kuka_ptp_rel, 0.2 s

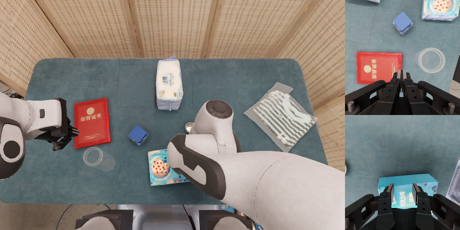R joints 17 -8 6 -163 21 145 43, 292 -104 91, -19 13 -97, -98 -12 18, 33. L joints 2 -41 11 -163 -5 127 48, 335 285 262, 13 -18 -98, -98 -20 -9, 1. Camera 157 -23 868, 36 -1 -93, 0 -100 1

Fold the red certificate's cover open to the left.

R: PTP_REL {A1 0.57, A2 1.15, A3 2.27, A4 2.50, A5 -1.39, A6 -0.57, A7 4.12}
R: GRIP(0.0)
L: PTP_REL {A1 -0.10, A2 1.16, A3 2.88, A4 -1.26, A5 -1.76, A6 3.15, A7 1.88}
L: GRIP(0.0)
